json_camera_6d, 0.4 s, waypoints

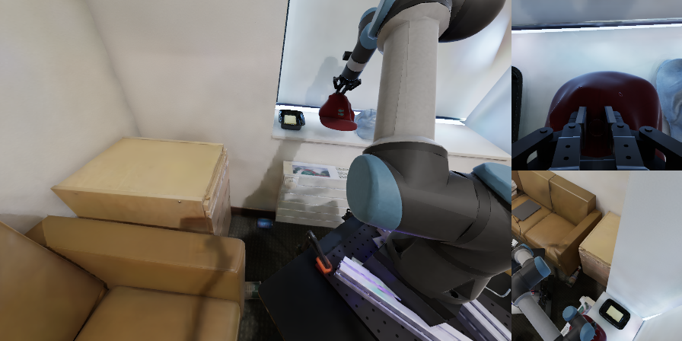R 434 -402 904, 4 32 95, 99 14 -8, 17. Camera 500, 5 -77 -64
{"arm": {"position": [0.434, -0.402, 0.904], "rotation": [0.158, -0.938, 0.308, 0.987, 0.138, -0.085], "gripper": 0.017}}

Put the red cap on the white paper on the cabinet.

{"arm": {"position": [0.371, -0.414, 0.731], "rotation": [0.010, -0.949, 0.315, 0.998, 0.027, 0.049], "gripper": 0.000}}
